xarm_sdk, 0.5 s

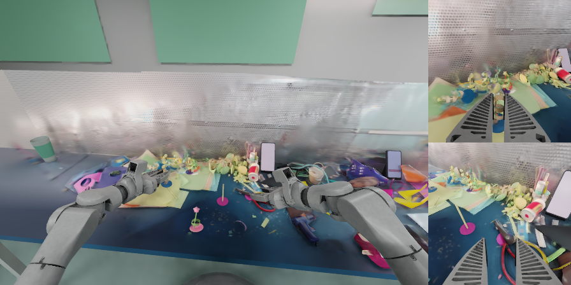R 412 -164 80, 67 38 -64, 50 -87 0, 58. L 495 248 124, 87 -33 -37, -36 -93 -2, 22. Base. Camera -117 25 636, 87 0 -50, 0 -100 0
right.set_servo_cartesian([411.8, -164.2, 79.8, -179.9, -50.4, 29.9])
right.set_gripper_position(413)
left.set_servo_cartesian([494.8, 248.0, 124.3, -177.6, -68.4, -23.6])
left.set_gripper_position(155)
base.move(0.0, 0.0, 0.0)

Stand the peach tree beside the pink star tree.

right.set_servo_cartesian([411.7, -164.1, 79.9, -179.9, -50.4, 29.9])
right.set_gripper_position(421)
left.set_servo_cartesian([374.9, 264.3, 119.6, -179.3, -68.2, -13.9])
left.set_gripper_position(160)
base.move(-0.2, 0.2, 0.0)
